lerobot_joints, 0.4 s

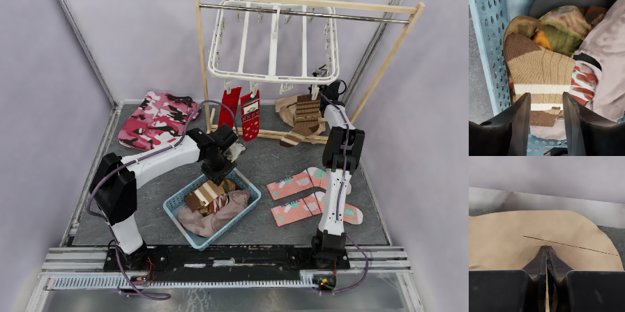R joints -9 146 127 -8 -14 -9, 683 -375 101, 89 12 -45, 14 -99 1, 0. L joints -46 100 82 -55 0 0, 244 45 118, 19 -21 -96, -72 -69 1, 31. Camera -193 1 891, 57 -2 -82, -1 -100 2
{"right_j1.pos": -9.5, "right_j2.pos": 146.0, "right_j3.pos": 127.0, "right_j4.pos": -8.4, "right_j5.pos": -14.4, "right_j6.pos": -8.7, "right_grip.pos": 0, "left_j1.pos": -46.4, "left_j2.pos": 100.1, "left_j3.pos": 82.4, "left_j4.pos": -55.0, "left_j5.pos": -0.2, "left_j6.pos": -0.2, "left_grip.pos": 36}

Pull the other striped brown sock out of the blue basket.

{"right_j1.pos": -10.5, "right_j2.pos": 143.5, "right_j3.pos": 121.3, "right_j4.pos": -7.4, "right_j5.pos": -15.5, "right_j6.pos": -9.5, "right_grip.pos": 0, "left_j1.pos": -46.4, "left_j2.pos": 100.1, "left_j3.pos": 82.4, "left_j4.pos": -55.0, "left_j5.pos": -0.2, "left_j6.pos": -0.2, "left_grip.pos": 35}
